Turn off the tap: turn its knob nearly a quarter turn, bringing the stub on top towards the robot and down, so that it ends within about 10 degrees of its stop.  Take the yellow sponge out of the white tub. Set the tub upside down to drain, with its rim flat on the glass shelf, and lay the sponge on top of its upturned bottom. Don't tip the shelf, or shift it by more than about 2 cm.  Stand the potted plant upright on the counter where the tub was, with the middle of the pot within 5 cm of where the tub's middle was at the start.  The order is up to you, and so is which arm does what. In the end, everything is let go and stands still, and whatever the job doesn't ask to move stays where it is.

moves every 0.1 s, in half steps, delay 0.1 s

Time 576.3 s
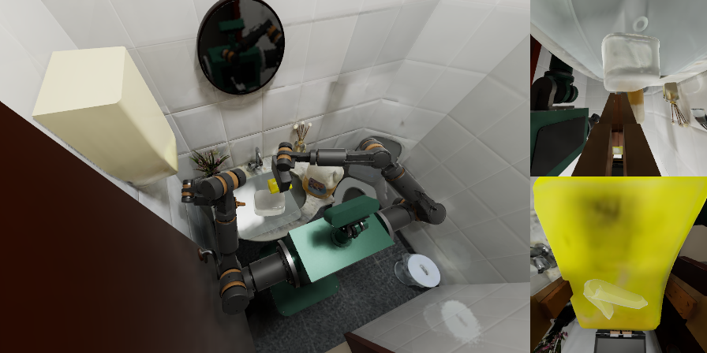C559 R515710365498600500525501403066e591629350 L473732351579558517479500598000e471637332

R464582493499514492500
R468584493501512494500
R474578494500510496500e465562511
R480570494498506496500e471558513
R487560493
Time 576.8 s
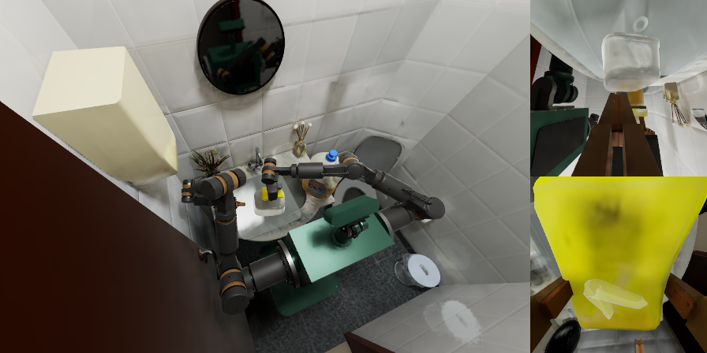C559 R507730365505600501513500401066e579646350 L473732351579558517479500598000e471637332

R492552495500502498500
R498540498
R498534498
R500520500
R500510498
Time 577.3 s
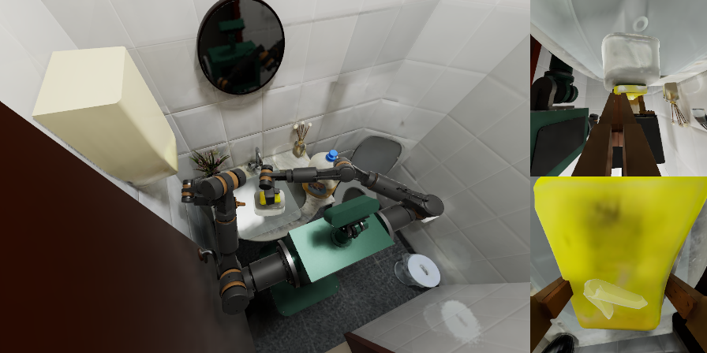C559 R506741364505600500511500401066e575653351 L473732351579558517479500598000e471637332

R500504500
hold
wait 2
L510500505500502498500
L519500510
L536498521500506500500
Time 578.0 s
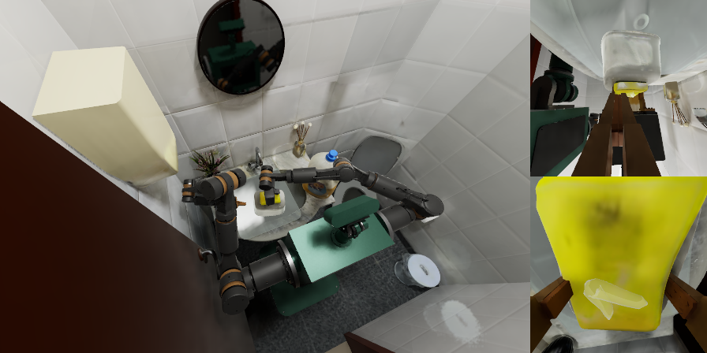C559 R506742364505600500511500401066e575654352 L475732352580558517480500598000e472637332

L550496530500508500500
L557496535502510500500
L561498536502510500500
L557500531500508500500
L554502525500506500500
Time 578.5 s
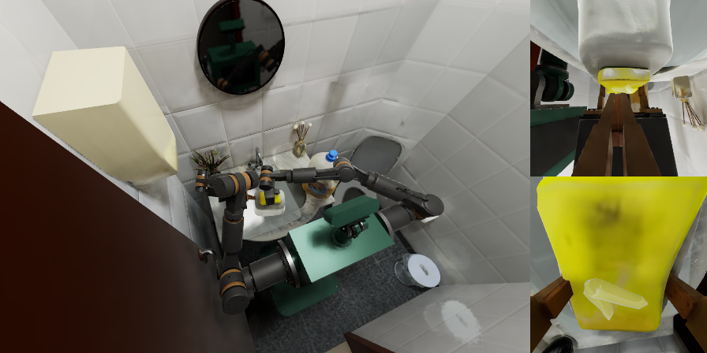C559 R506742364505600500511500401066e575654352 L488731360581557511486500599000e483638332

L547506518
L541508512500504500500
L536510507
L532512505
L526512502
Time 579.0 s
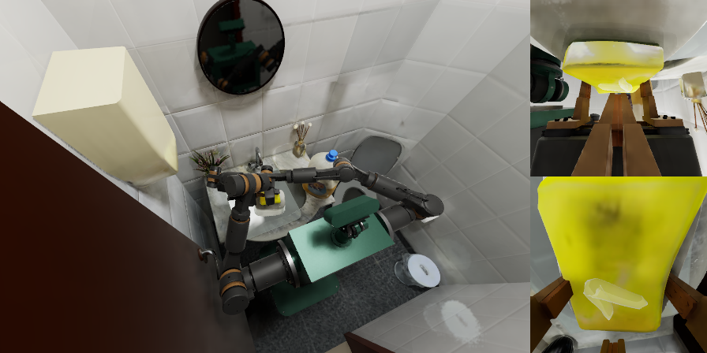C559 R506742364505600500511500401066e575654352 L500733364582557509490500599000e491640331

L520512500
L512508501
L506504501
hold
hold
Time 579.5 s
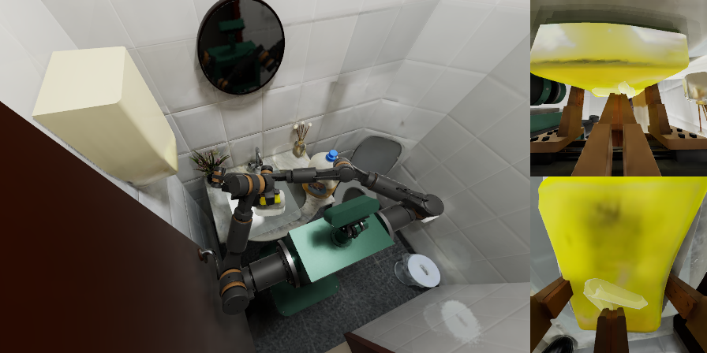C559 R506742364505600500511500401066e575654352 L503735364582557509490499599000e494641331

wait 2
R500500500498500500490
hold
R500500498500500500460
R500500500500500500460
R500500500500500500460
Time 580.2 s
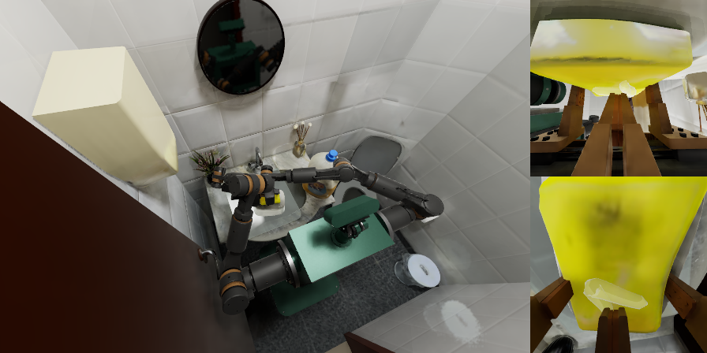C559 R505742364505600500511499401065e575654352 L503735364582557509490499599000e494641331

hold
hold
R500496500500500500514
R500492500500500500508
R500484500500500500505
R500478500
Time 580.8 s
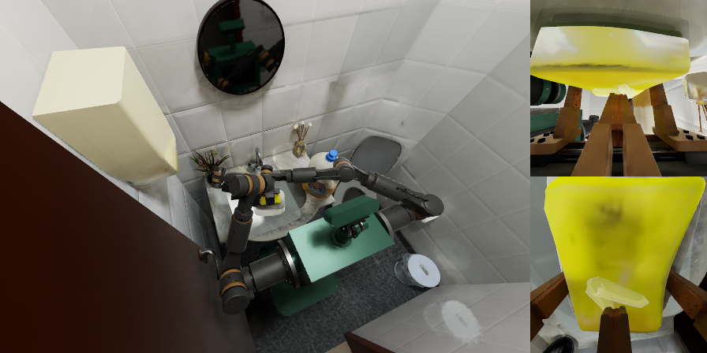C559 R506741364506600500511500401074e575654352 L503735364582557509490499599000e494641331

R502470500
R502464500
R500476502e507490509 Le500500500
R506464503
R506472501e511484509 Le500500500
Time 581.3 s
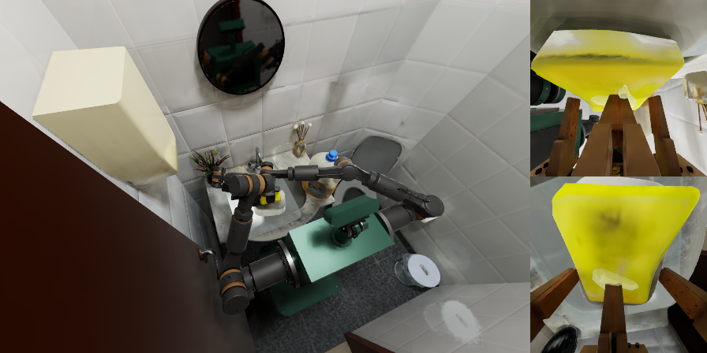C559 R506734364506600501512500401073e576651351 L503734365582557509490499599000e494641331

R500488502e505494510 Le500500500
Re503500512 Le500500500
Re505500512 Le500500500
Re505500514 Le500500500
Re505502514 Le500500500
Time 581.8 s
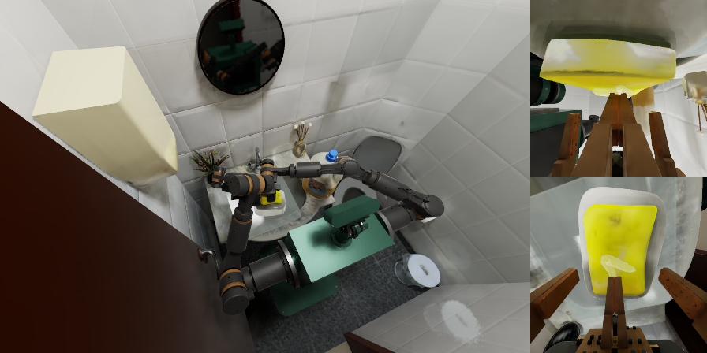C559 R506731364505600501512500401073e578650354 L503734365582557509489499599000e494641331

Re505502516 Le500500500
Re504504518 Le500500500
Re504506520 Le500500500
Re504506520 Le500500500
Re504506520 Le498500500
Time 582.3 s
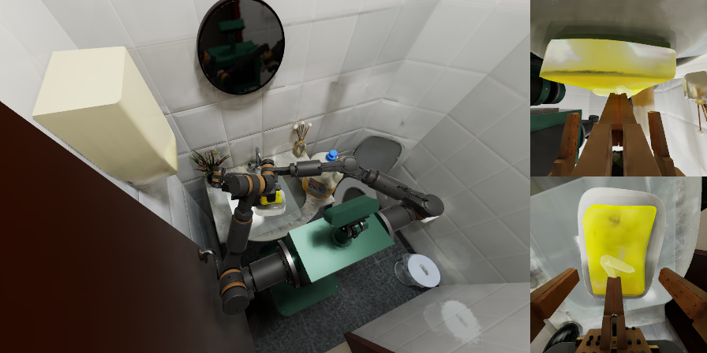C559 R506731364505600500512500401073e578651357 L503734365582557509489499599000e494641331

Re504508520 Le500500500
R506472503
R506472503e511490515 Le500500500
R500488504e507502517 Le500500500
Re504510520 Le500500500
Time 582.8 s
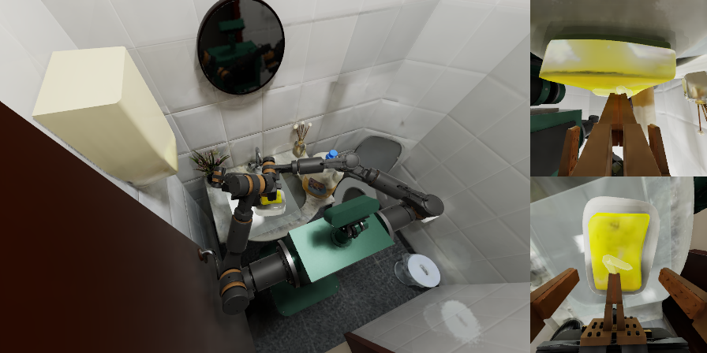C559 R507728364505600500512500401073e580650360 L503734365582557509489499599000e494641331

Re504512522 Le500500500
Re504510520 Le500500500
hold
hold
hold
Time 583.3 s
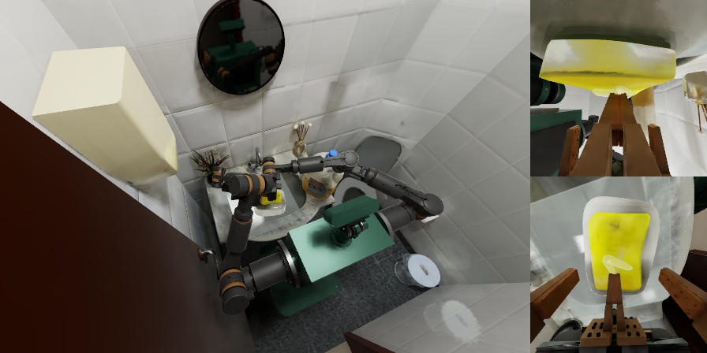C559 R507728364505600500512499401073e580652362 L503734365582557509489499599000e494641331

hold
hold
hold
hold
hold
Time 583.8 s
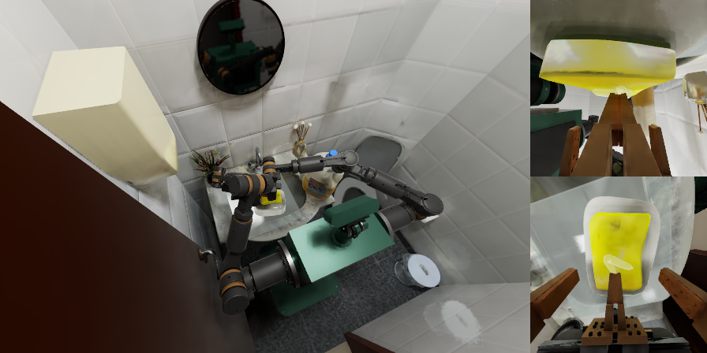C559 R507728364505600500512500401073e580652363 L503734365582557509489499599000e494641331

R510492503 L500494500
R520486506 L498488500
R539468513 L492476501500496498500
R555454517500498502500e559424519 L486466505500494498500
R562440522501488508500e579406517 L479462512502486498514
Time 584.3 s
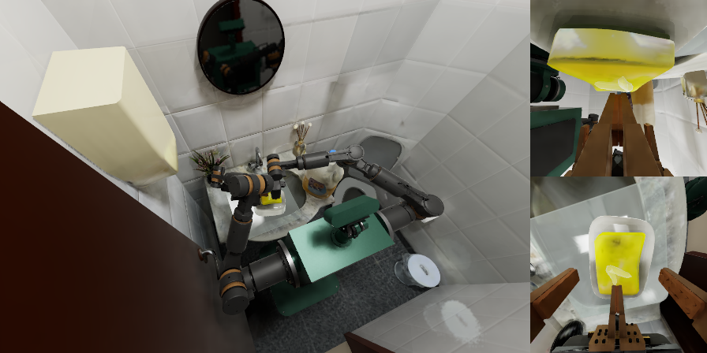C559 R513723365506600499512499401073e586646367 L503732365582556510488500599000e494639330

R564430522501482510500 L472462518502476498509
R565420516499474514500 L466462523503466494517
R561416509498468518500e607416513 L461462529503460494511
R562412507498466520500e612420502 L459470531503456494520
R561410509500464522500 L455474534505454492514
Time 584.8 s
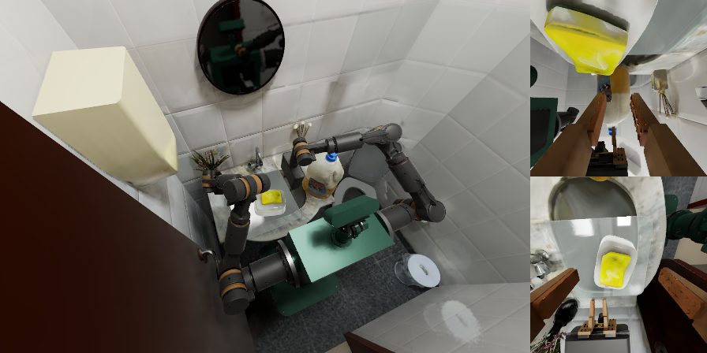C559 R530704368493600498535500406073e611624373 L494722370578553533461499592025e491632326

R562410507500464522500 L453484532507454493517
R564412506498466520500e612446486 L451492528507454493510
R572416508500468522500e618454482 L450504526507452493512
R578420509502472522500 L448510525509452493508
R590424508500478522500 L448516522509454493511
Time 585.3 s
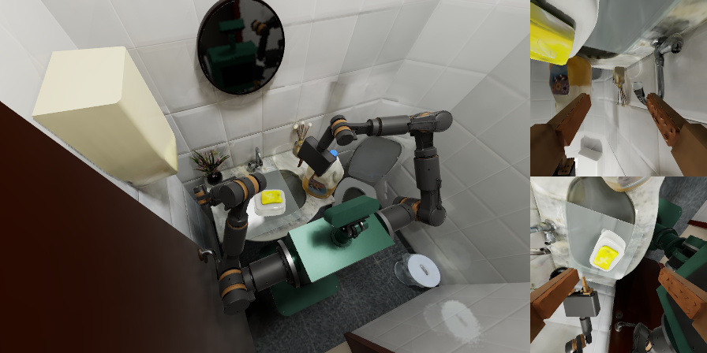C559 R547682369475597491563509423073e641611372 L481720379559545567425498566051e488629324

R598428509500480522500 L448518522508454495507
R602430509502482522500e641494474 L448520520508452495511
R604432509502484522500e635504470 L448520518508452495508
R606432509500484522500 L449520514508454497506
R604432509500484522500 L449518510510454497500
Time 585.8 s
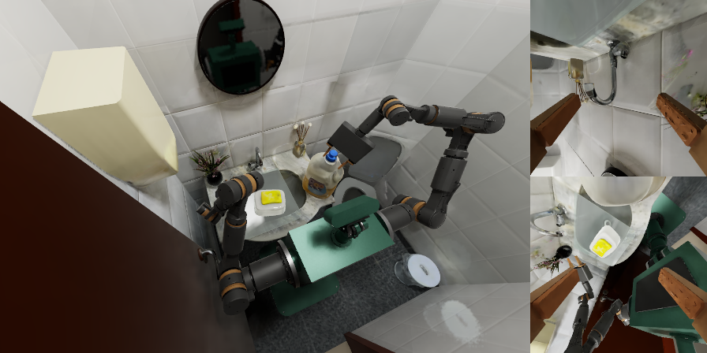C559 R573664371459590486573524436073e676610368 L466724385525535591404499527069e486631326

R598436509502484520500e607526467 L449518506510454499500e509520513
R592440508502486520500e594526464 L450520502508454501500e517520510
R566456506501492514500 L452518500508454501500
R542470504499494510500 L454518500508454501500
R520486502500496504500 L454518498508456501500
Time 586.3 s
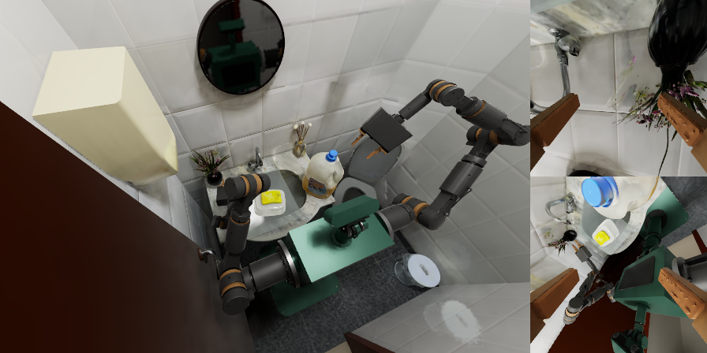C559 R595650372447583480576536446073e700616362 L452728387482525595402498482070e492638329

R506496503e499484466 L454518498508456503500
Re494478459 L458518500508456503500
L464516501508460501500e536528499
L474512502506474501500e518518502
L484508501504484500500
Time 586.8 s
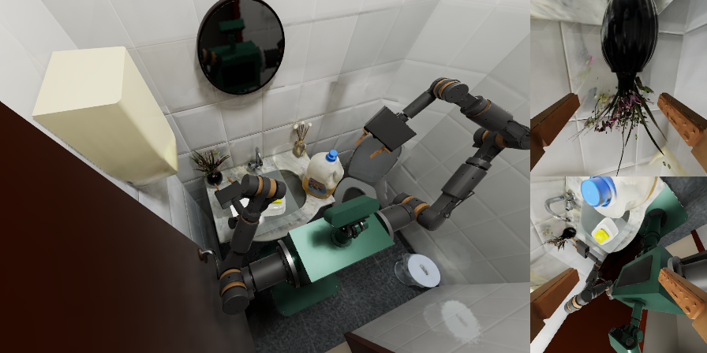C559 R596648372447582479576536447073e701614357 L439731386446518582417500445070e505645329

Re498492482 L492504499502492500500
Re498492482
hold
hold
hold
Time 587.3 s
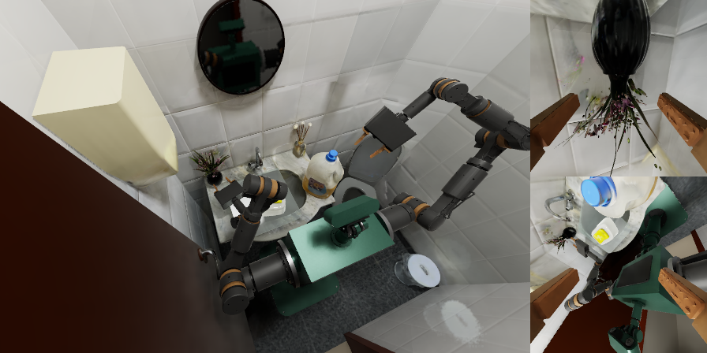C559 R597648372447582479576536447073e700614356 L437732386441517579420501440070e506647329

L495500508
L489500513
L477498528
L469498537500498502500
L464498541
L466500541
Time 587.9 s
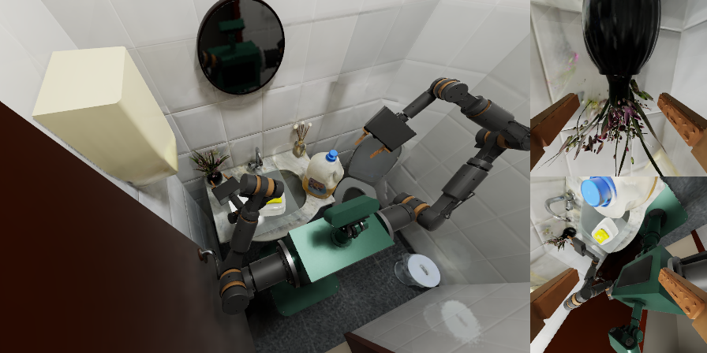C559 R597649372447582479576536447073e700614356 L433732393441517579420500440070e502647331

L469502537
L471504534
L475504528e467502513
L482506523e469502509
L487506515
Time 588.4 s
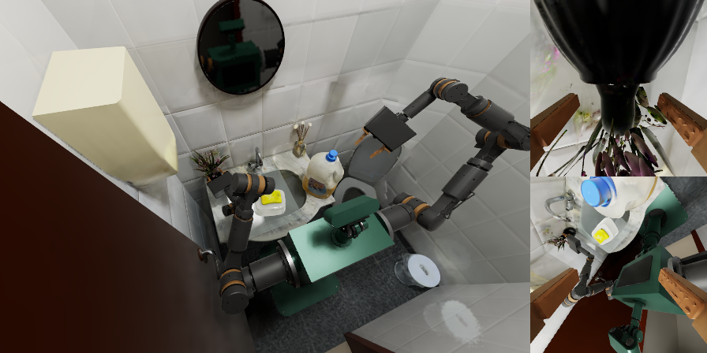C559 R597649372447582479576536447073e700614356 L425732402441516579420500440070e495648334

L493504509
L496500504500500500494
L498500502500500500494
L500500500500500500487
L500500500500500500487
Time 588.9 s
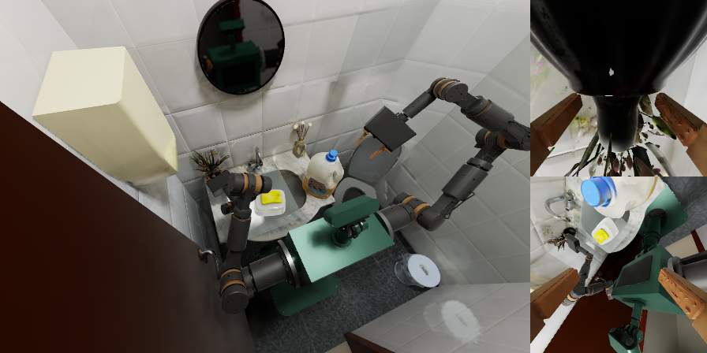C559 R597649372447582479576536447073e700614356 L424733404441516579420500440063e493649335

L500500500500500500487
L500500500500500500487
L500500500500500500487
L500500500500500500487
L500500500500500500487
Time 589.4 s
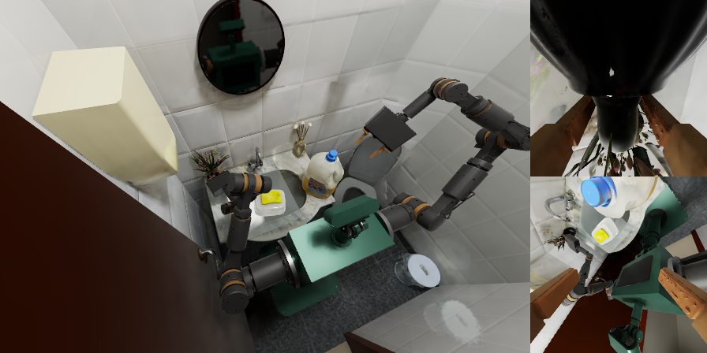C559 R597649372447582479576536447073e700614356 L424733404441516579420500440038e493649335

L500500500500500500487
L500500500500500500487
L500500500500500500487
L500500500500500500494
L500500500500500500494
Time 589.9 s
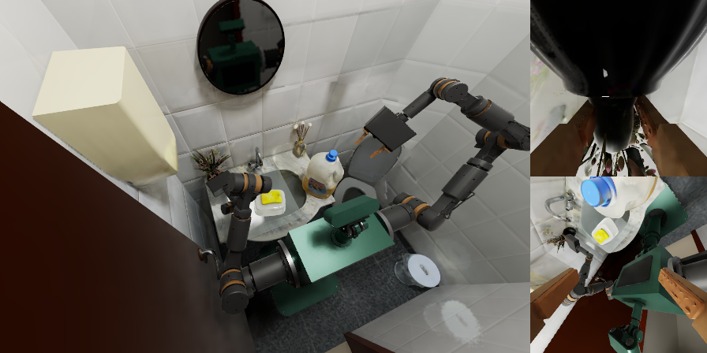C559 R597649372447582479576536447073e700614356 L424733404441516579420500440029e493649335

L500500500500500500494
L500500500500500500504
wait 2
L500494500
L500488500
L505476494
L509460487500502500500
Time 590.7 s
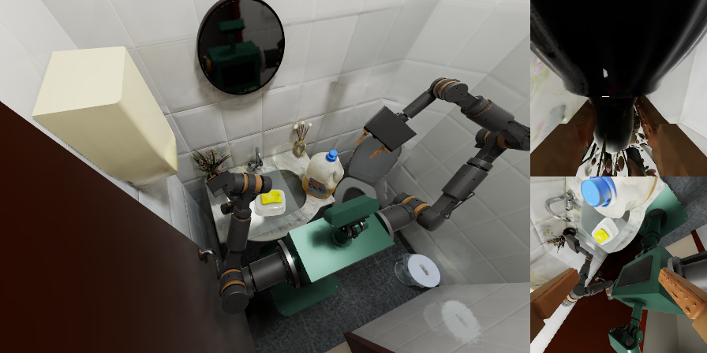C559 R597649372447582479576536447073e700614356 L424732403441518579420500440029e493647334

L518448477500506500500
L523440470500508500500
L533434465502512500500
L543430464502516500500
L553432467502522500500
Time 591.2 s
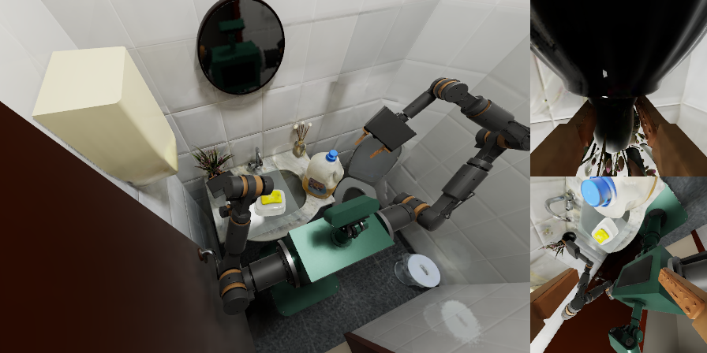C559 R597649372447582479576536447073e700614356 L431719395448518583415499447029e492633324

L561432471502526500500e465428439
L569436474502532500500e454428434
L574436476502536498500
L578442477502534498500
L580442479502532498500
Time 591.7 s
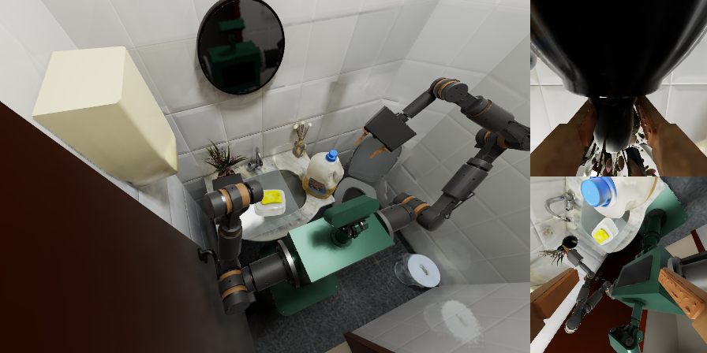C559 R597649372447582479576536447073e700614356 L450703388474518595403499474029e485615308

L586452477502528500500
L591456474502526500500
L599468473500524500500e512474435
L601472473502520500500
L606478481502520500500
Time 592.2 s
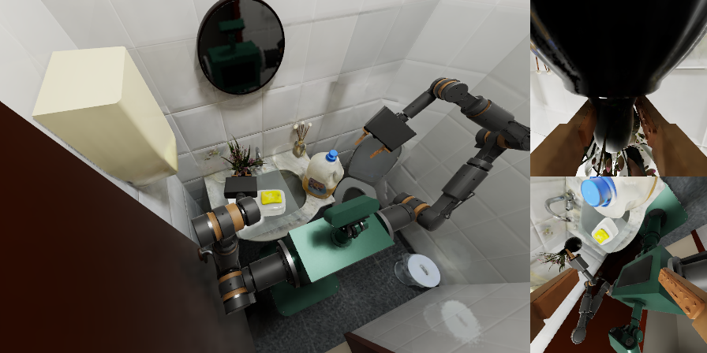C559 R597649372447582479576536447073e700614356 L475693381498518598400500498029e484606290

L607484489502518500500
L606488503500518500500
L607492513500520500500e530504477
L602498529502520500500
L597506541500518500500
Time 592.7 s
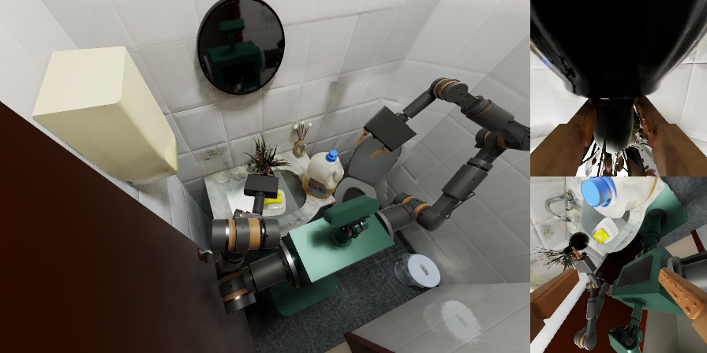C559 R597649372447582479576536447073e700614356 L503690382515517597401500516029e495606281

L586518554500514500500
L579524563500512500500
L568538572500508502500
L561544578
L553552579500504500500e521552578
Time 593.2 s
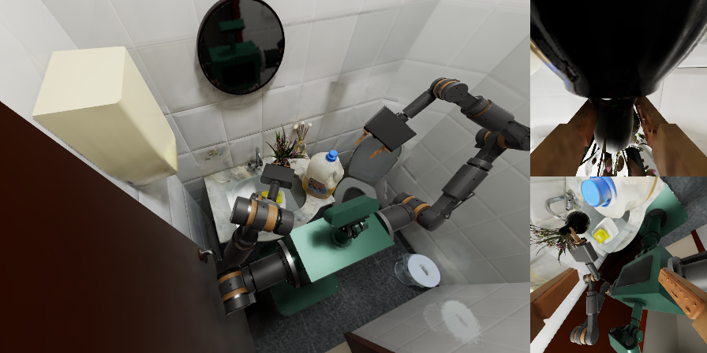C559 R597648372447582479576536447073e700614356 L523695398525516595403499526029e504615293

L549554581e511554579
L541558578
L538558574
L532562569
L528564565
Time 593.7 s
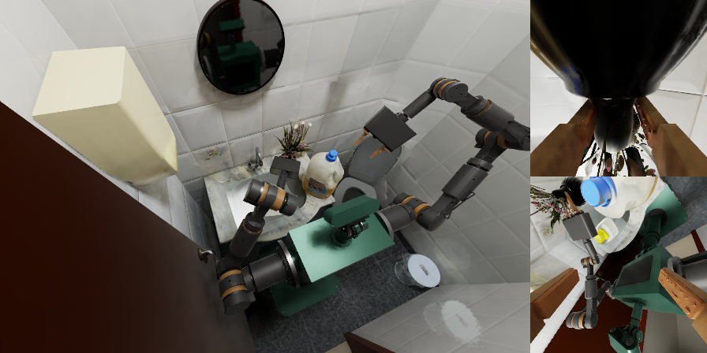C559 R597648372447582479576536447073e700614356 L535709419527517595404500527029e511630311

L523562558e507564555
L521562554e502562550
L516560542
L513556531
L508548519
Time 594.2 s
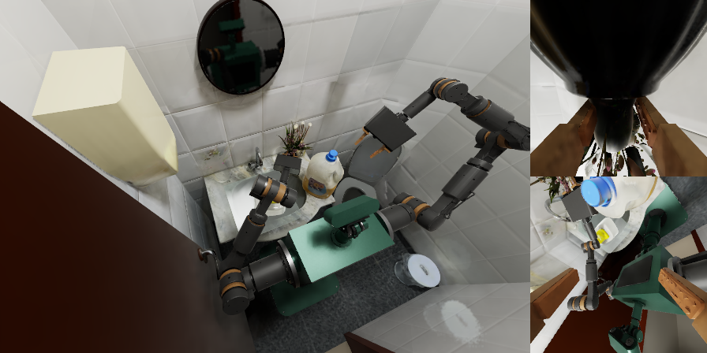C559 R597648372447582479576536447073e700614356 L540724433527517595404500527029e514646323

L505540510
L502530504
L500524500e491516515
L500516500e487508513
L500508500
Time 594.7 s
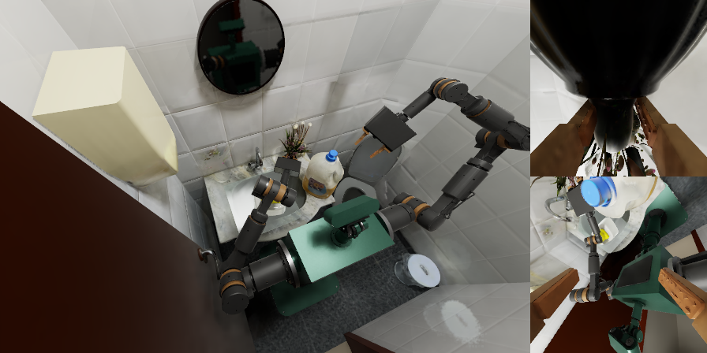C559 R597648372447582479576536447073e700614356 L541733435527517595404500527029e515654327

hold
hold
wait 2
L500502500500502500490
hold
hold
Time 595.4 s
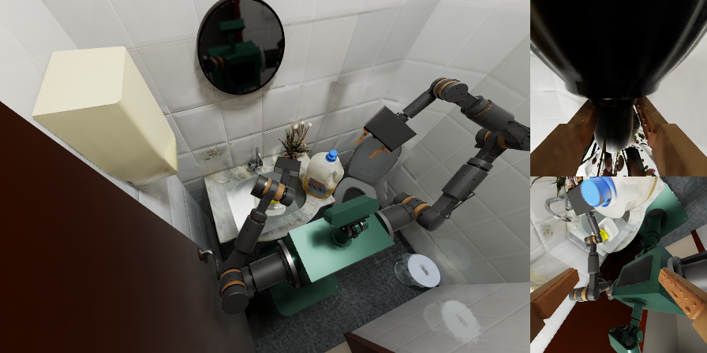C559 R597648372447582479576536447073e700614356 L541733435527516595404500528029e514654328

hold
hold
L500500500500500500509
hold
hold
hold
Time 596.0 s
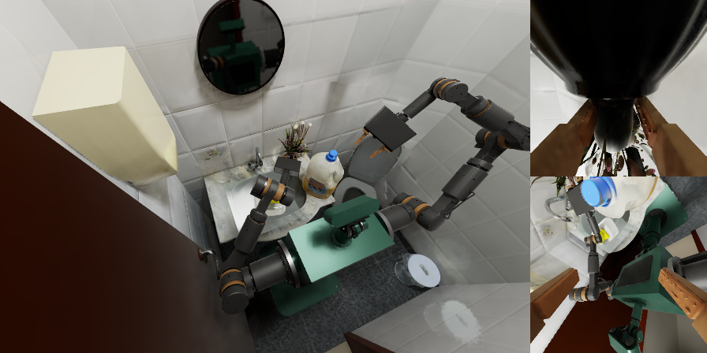C559 R597648372447582479576536447073e700614356 L541733435527516595404500528029e513654328

hold
L498498496500500500520
L497494490500500500520
L494488477498500500518
L491482469500500500507
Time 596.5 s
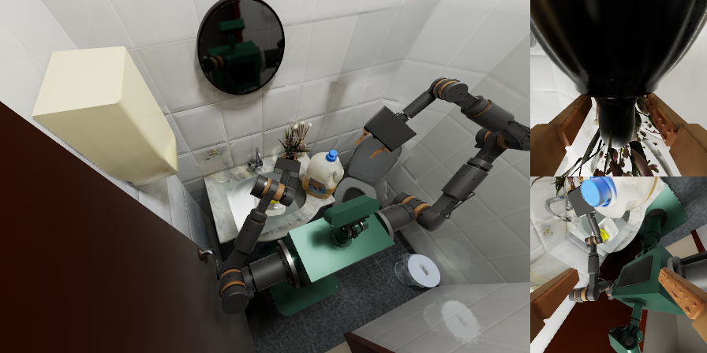C559 R597648372447582479576536447073e700614356 L540733433527517595404500528050e513652327

L486470457498498502500
L483464444496496502500
L474452435495496506486
L464454431495496512486e480424450
L452452430496494518472e483426444
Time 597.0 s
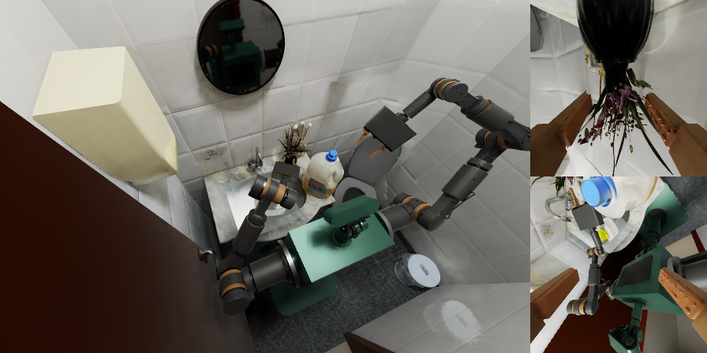C559 R597648372447582479576536447073e700614356 L535725418524522595403497526045e513639318

L442460427496494524477
L428470433499496530466
L415480440501500534476
L404490447503504536486
L400492455503504536500
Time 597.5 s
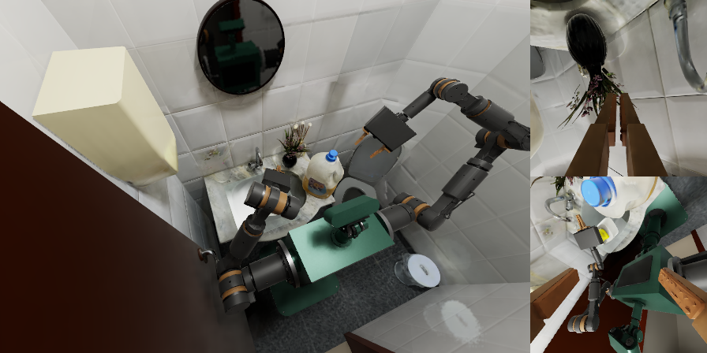C559 R597648372447582479576536447073e700614356 L517719401516528595407472524001e510626307

L397506467501508532500e460490523
L397512479502514528500e439500549
L398530493498518520500
L401538505499522516500
L406548522497522510500
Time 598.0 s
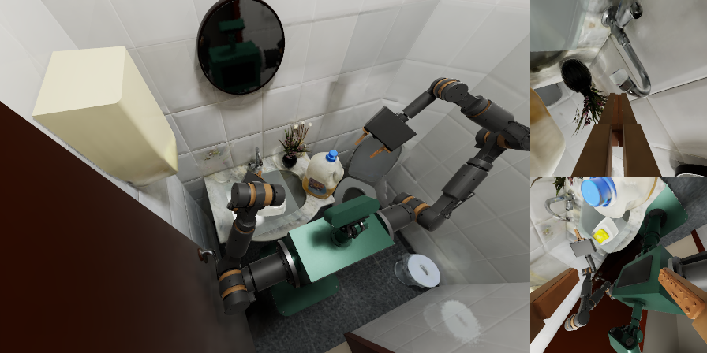C559 R597648372447582479576536447073e700614356 L491721395521531593423447535000e498626315

L415556533496524504500
L430554546496522502500
L441552555496518500500
L460542565498512500500e439548537
L470536570500506500500e455542528
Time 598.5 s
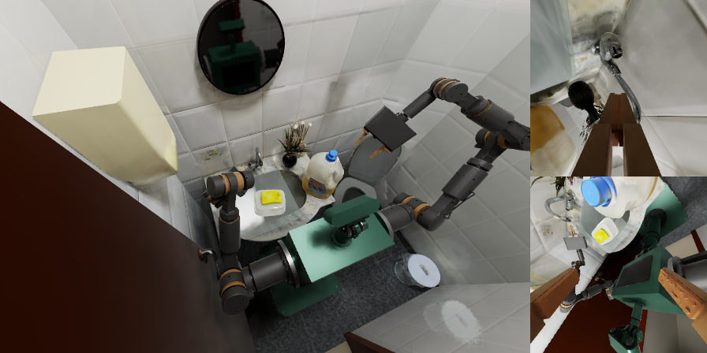C559 R597648372447582479576536447073e700614356 L472734407538534586434445551000e477639333

L482526571
L486526571
L493518552
L495512532
L497506516
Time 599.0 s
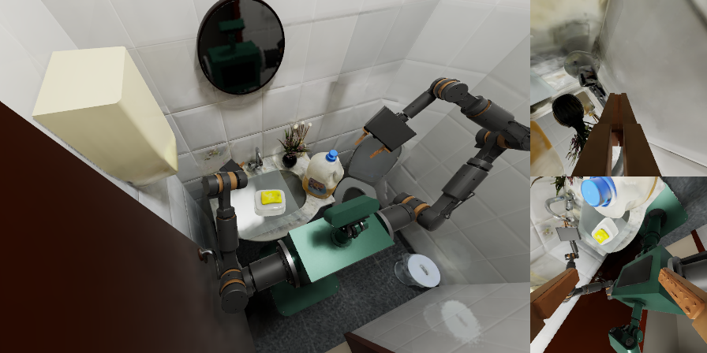C559 R597648372447582479576536447073e700614356 L468739423539534585435445552000e471648338

L500502504
hold
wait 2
L502504504
L505508508
L512514519
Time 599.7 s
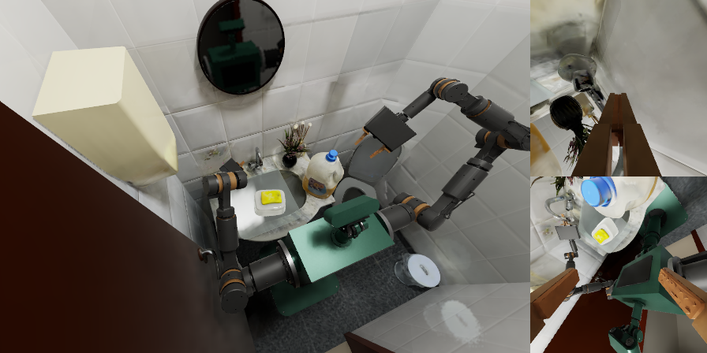C559 R597648372447582479576536447073e700614356 L468740425540534585435445552000e471650339

L516518527500498498500
L519522530
L519524530
L520520520
L519516510
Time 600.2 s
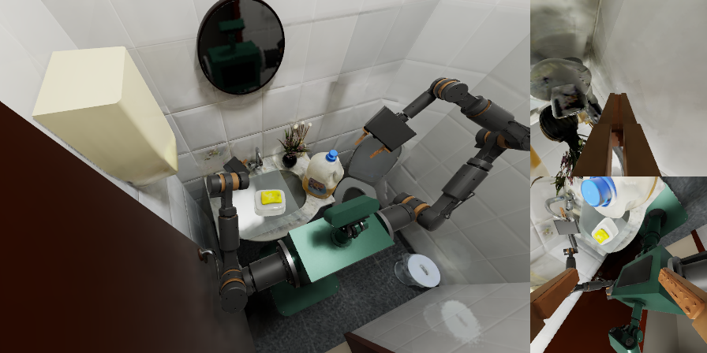C559 R597648372447582479576536447073e700614356 L472745432539533586434445551000e472654341

L519508494
L520504482
L518500476
L518498476
L518502476
